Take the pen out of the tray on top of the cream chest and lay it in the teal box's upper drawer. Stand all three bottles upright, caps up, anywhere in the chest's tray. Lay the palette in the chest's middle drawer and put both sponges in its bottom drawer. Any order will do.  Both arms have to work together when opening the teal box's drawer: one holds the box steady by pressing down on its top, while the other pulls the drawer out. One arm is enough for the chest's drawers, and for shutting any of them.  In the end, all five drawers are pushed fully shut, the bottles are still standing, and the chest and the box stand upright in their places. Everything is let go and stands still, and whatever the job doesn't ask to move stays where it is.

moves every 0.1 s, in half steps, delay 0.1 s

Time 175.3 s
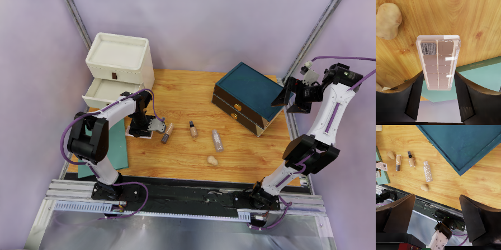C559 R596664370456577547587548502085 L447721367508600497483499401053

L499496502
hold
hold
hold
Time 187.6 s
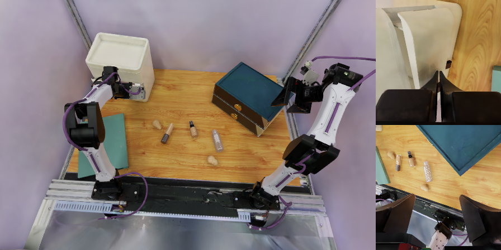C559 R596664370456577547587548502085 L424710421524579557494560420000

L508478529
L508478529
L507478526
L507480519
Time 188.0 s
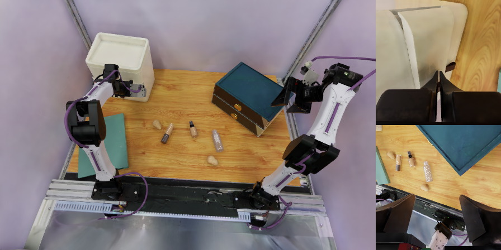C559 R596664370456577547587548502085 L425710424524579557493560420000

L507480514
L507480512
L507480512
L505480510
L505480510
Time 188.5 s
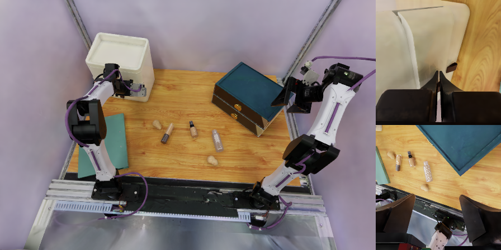C559 R596664370456577547587548502085 L425710425524579557493560420000

L506480509
L506486506
L502492504
L502492504
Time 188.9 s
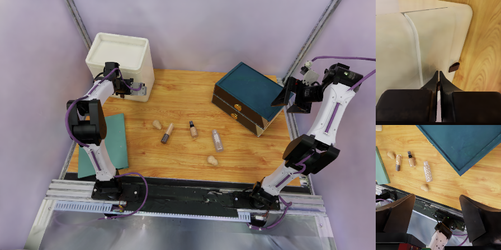C559 R596664370456577547587548502085 L425708425524579557493560420000

L502494504
L502494504
L502494504
L502494504
L502494504
L502494504
L502494504
L502494504
L502494504
L496496473505490492500
L490496446508480484500
L488498433507476481500
L482498436508468472500
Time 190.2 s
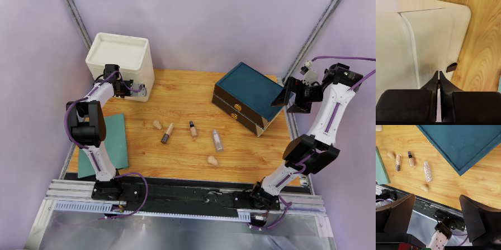C559 R596664370456577547587548502085 L425709422524577559497562421000

L479498458512462467500
L476514468509458460540
L471526472507456457540
L469522478509454453539
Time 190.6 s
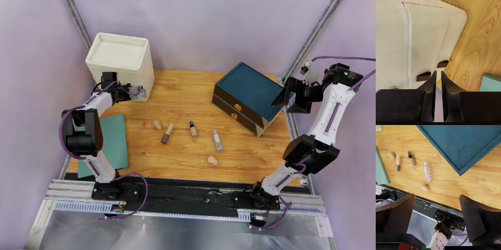C559 R596664370456577547587548502085 L425708417524570567516565426022

L471518482511454453509
L474512485513456451505
L475510491515456450500
L474510493515458450500
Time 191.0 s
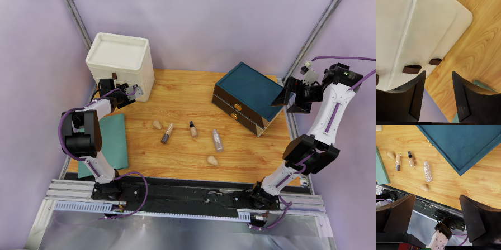C559 R596664370456577547587548502085 L422712416522562575542563435046

L472512492515458448500
L472514492515460448500
L472516492514462445500
L473524490514464445500
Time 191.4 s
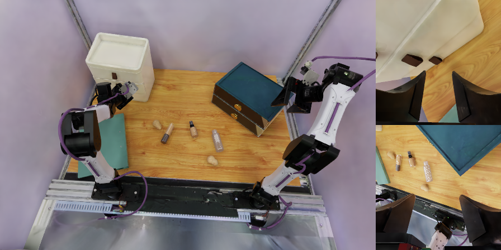C559 R596664370456577547587548502085 L419712416520551584566556450046

L474532488512466444500
L474540488511468443500
L474542488511470443500
L475538491514472442500
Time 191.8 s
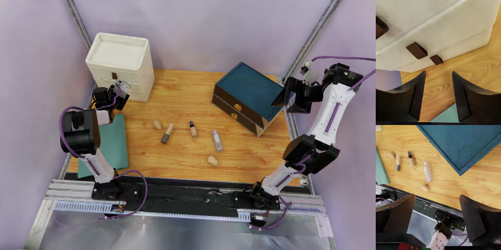C559 R596664370456577547587548502085 L416714417518539590584542465046

L475534494514474442500
L477536499515476440500
L478536505516476441500
L484536514511482453500
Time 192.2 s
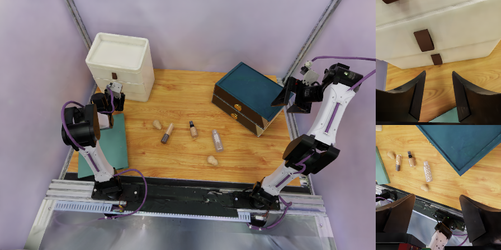C559 R596664370456577547587548502085 L414718419515528595595521478046

L491534518507488467500
L493524519505494477500
L491512525507496485500
L491508521505496489500
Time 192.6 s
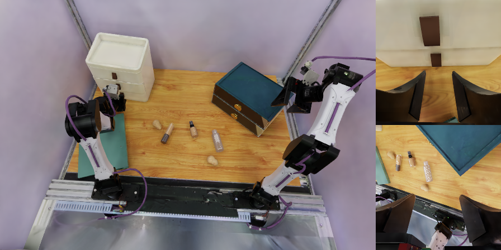C559 R596664370456577547587548502085 L413723422515523596598507483046

L493514515501498491500
L492518509500498493500
L490522508497498493500
L493524507497498493500
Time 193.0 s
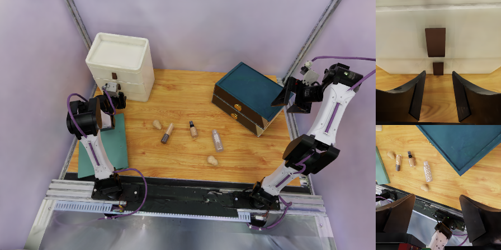C559 R596664370456577547587548502085 L413723426515519597599505484046

L492524505497496493500
L493522500497496493500
L493520496496496495500
L493516493496496495500
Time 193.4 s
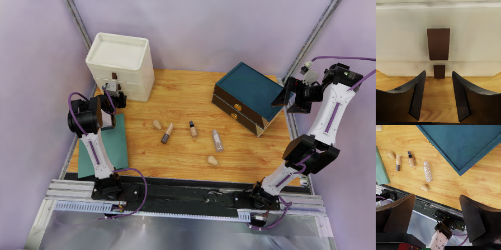C559 R596664370456577547587548502085 L412724428515519597599503484046

L493514493
L493514493
L493514493
L493514493
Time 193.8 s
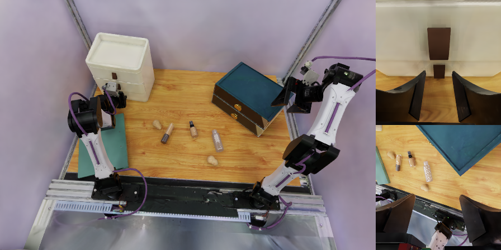C559 R596664370456577547587548502085 L413724428515519597599503484046

L493514493
L493512493
L494508494
L496506495
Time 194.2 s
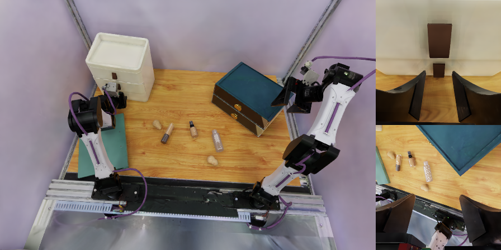C559 R596664370456577547587548502085 L413725428515519597599501484046

L499506494
L499506494
L500506496
L500506496
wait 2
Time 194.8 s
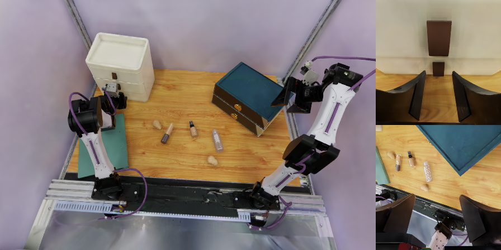C559 R596664370456577547587548502085 L413726427515520597599501484046

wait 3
L501502506
L503502509
L503502509
L501498510
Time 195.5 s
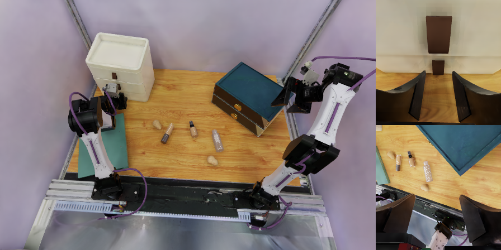C559 R596664370456577547587548502085 L413727427515521597599501484046

L498492511503500502460
L498490511503500502460
L498490511503500502466
L498490511503500502481
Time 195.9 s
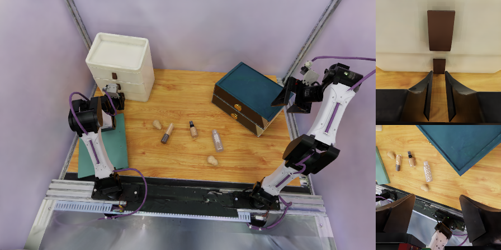C559 R596664370456577547587548502085 L412727427515521597599501485020

L499490509503500502481
L499490509502500501481
L495492478
L490492446
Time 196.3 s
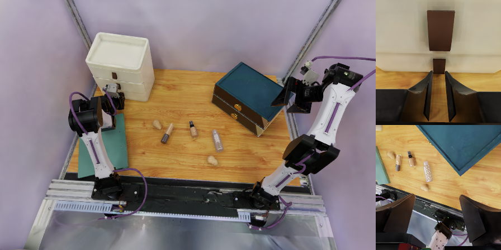C559 R596664370456577547587548502085 L412727427515521597599501485020

L491494440
L493494419
L491496418
L492496416
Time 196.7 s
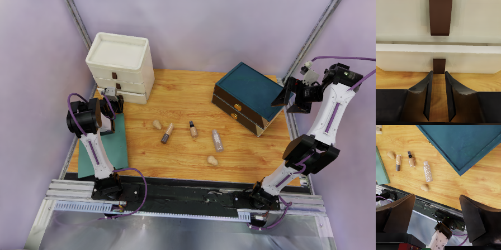C559 R596664370456577547587548502085 L411727421514520597599501486020

L495496437
L497496446
L496496450
L497496446
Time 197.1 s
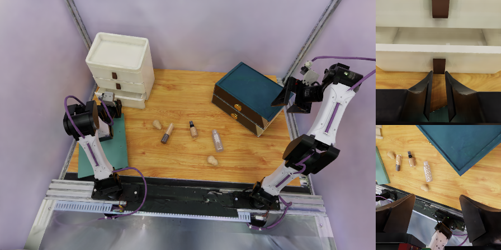C559 R596664370456577547587548502085 L410727414514520597599501486020

L498496448
L499496454
L499496457
L498496458
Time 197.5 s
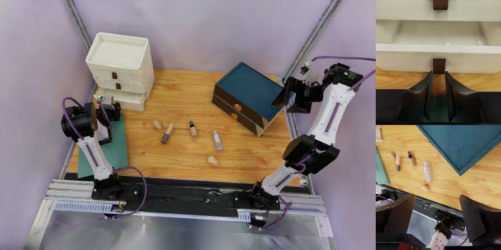C559 R596664370456577547587548502085 L410727409514520597599501486020

L498496458
L499496461
L500496467
L501496472
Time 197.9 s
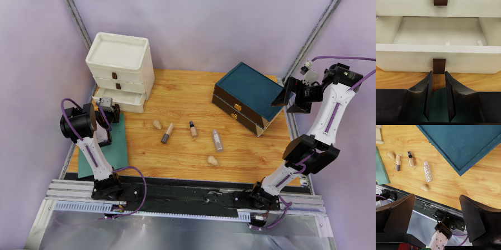C559 R596664370456577547587548502085 L409727407514520597599501485020

L502496475
L502496475
L502496475
L503496481
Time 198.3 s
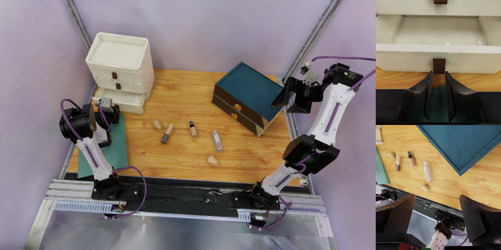C559 R596664370456577547587548502085 L409727405514520597599501486020

L504496491
L504496498
L504496500
L503496502
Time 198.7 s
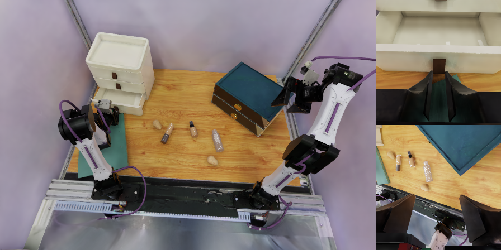C559 R596664370456577547587548502085 L409727403514521597599501486020

L503496502
L503496502
L503496502
L503496502
L503496502
L502496501
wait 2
L502496501502502501525
L502496501502502501525
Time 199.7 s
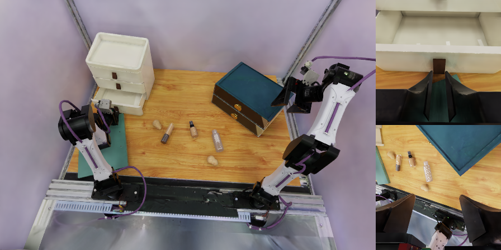C559 R596664370456577547587548502085 L409727403514521597599501486020

L502496501502502501523
L497504501
L498512499
L496514500
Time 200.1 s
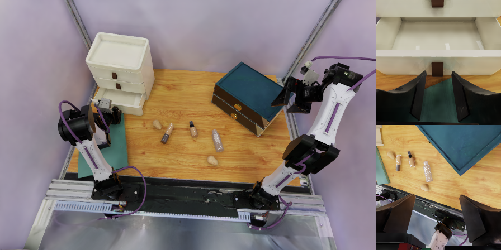C559 R596664370456577547587548502085 L410725403516519597599502484044

L498514499
L491514470
L488514445
L495474423483496504500
L502424423472498510500
L536412437469508515500
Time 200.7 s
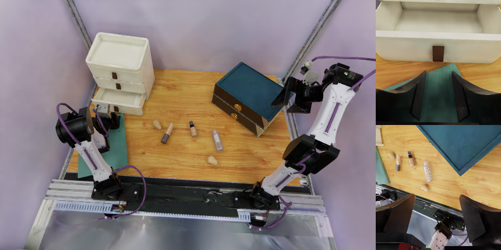C559 R596664370456577547587548502085 L409725396514523596599501486044

L561450442464516515500
L581540438446518506500
L589594436434522503520
L583576437441522507520
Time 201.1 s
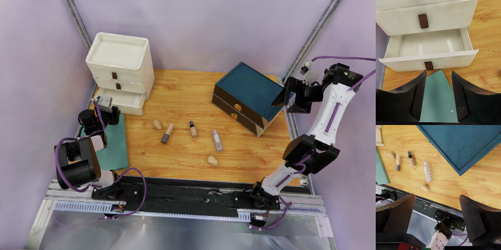C559 R596664370456577547587548502085 L418708390520528594597509477046

L572540447456522512515
L571518456466526516500
L571516456468528517500
L560520458470524517500
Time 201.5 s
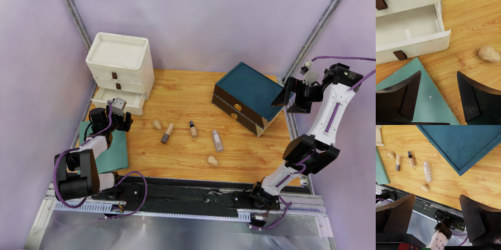C559 R596664370456577547587548502085 L431713384531545584592508462064

L564518456472528518500
L565514454473530520500
L553508463476526518500
L557504463478530519500
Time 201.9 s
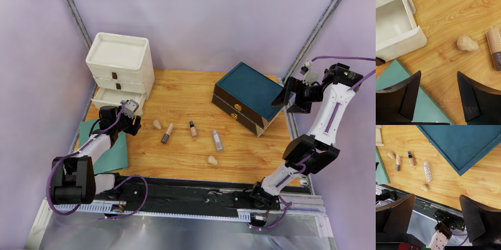C559 R596664370456577547587548502085 L443714378540556572584509446064

L558506459477532521500
L546506465481526519500
L555508462480532520500
L555512459478534524500
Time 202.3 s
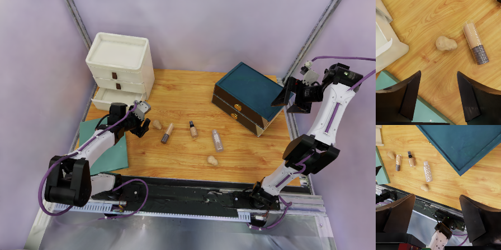C559 R596664370456577547587548502085 L454713374548563561572511432064

L541514467481526521500
L551512461480532523500
L549514458481534526500
L564512456480542530500
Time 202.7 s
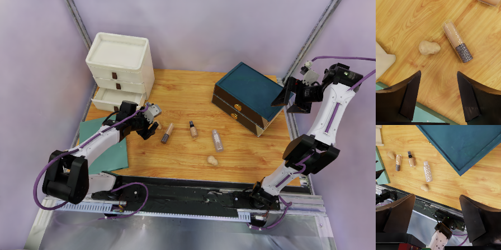C559 R596664370456577547587548502085 L463713370552570549559512421064

L574510452479546532500
L570512450481546533500
L563512450482546536500
L561512449483546537500
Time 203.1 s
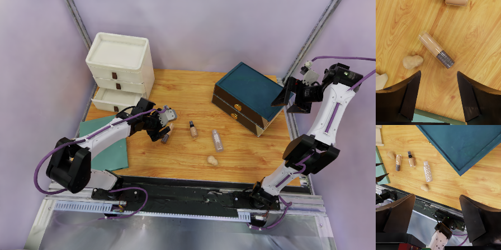C559 R596664370456577547587548502085 L477712365553578532537513408064

L561510449485546538500
L560510448487546539500
L558510447487548539500
L557510449488548540500
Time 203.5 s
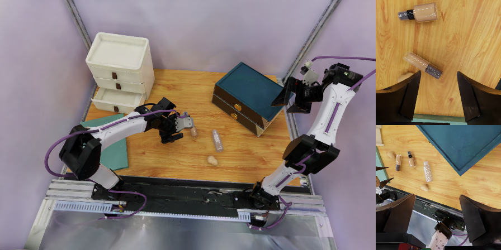C559 R596664370456577547587548502085 L491712359549586516511512401064

L554510449488546540500
L529512459490534534500
L525510457492532535500
L528510456492534538500
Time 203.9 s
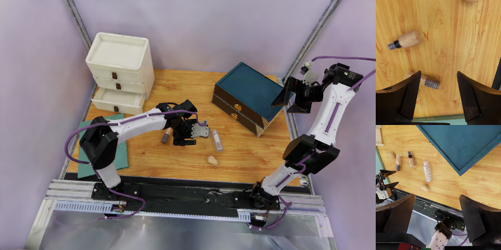C559 R596664370456577547587548502085 L504712354540591504487510401064

L523506465494530532500
L533512460494532532500
L528516456493532536500
L532512461494530534500
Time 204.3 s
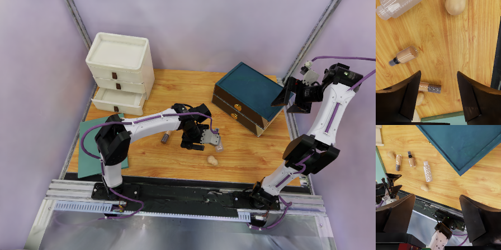C559 R596664370456577547587548502085 L513712349532595498472508404064

L542522458497530531500
L534530451495528530500
L536532454496526528500
L527528465496522524500
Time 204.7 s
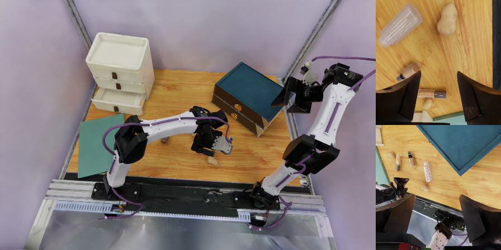C559 R596664370456577547587548502085 L524714345524597494458505410064

L520528470496518521500
L507526474497514519500
L508524477498512518500
L505524477497510515500
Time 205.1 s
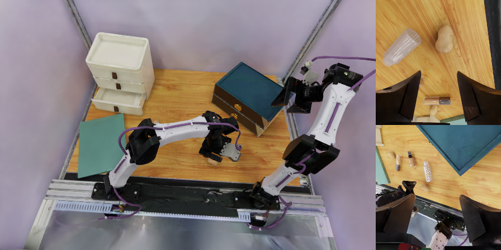C559 R596664370456577547587548502085 L532717341521598492450504413064

L502524478497510515500
L496520483497508515500
L495518485497506515500
L493516486497506515500
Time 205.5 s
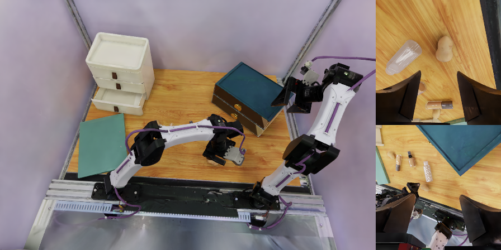C559 R596664370456577547587548502085 L536719339520598492447504415064

L492518483497506515500
L490518482497506515500
L486516484497506515500
L483514486497504515500
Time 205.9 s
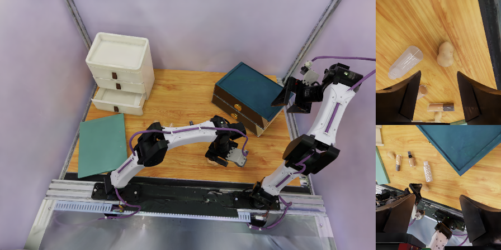C559 R596664370456577547587548502085 L539720338520598491446504416064

L480512490497504515500
L478512490497504515500
L478512490497504515500
L475512491497504515500
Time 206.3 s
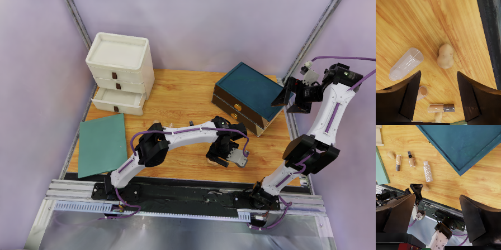C559 R596664370456577547587548502085 L539720338520598491446504416064

L477510492499502513500
L483506494500502512500
L488502497500500507500
L496500500
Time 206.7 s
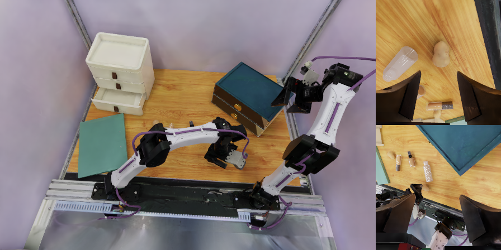C559 R596664370456577547587548502085 L537722337514599490444500417064

hold
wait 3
L502524497
L505550492
L503574488498498499500
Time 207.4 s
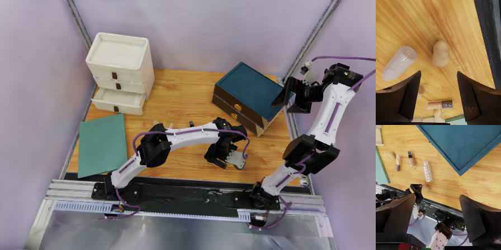C559 R596664370456577547587548502085 L537723337513599491444499417064

L505588484498496499500
L512576489
L516558494500494496500
L516534498502494494500
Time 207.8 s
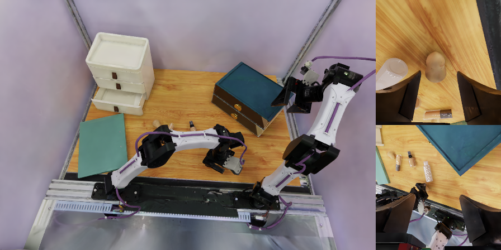C559 R596664370456577547587548502085 L536733335511599490444498417064

L510520499500494496500
L504512498
L499512497
L499512497500496500460
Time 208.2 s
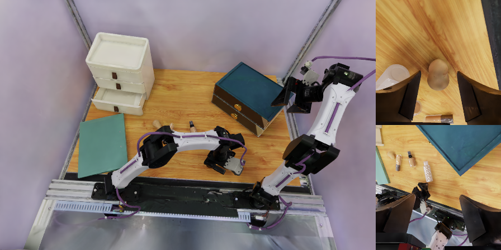C559 R596664370456577547587548502085 L538735335513599490444499417064

L498512496500496500460
L498510496500496500467
L498506496500498500491
L499502497498498499491
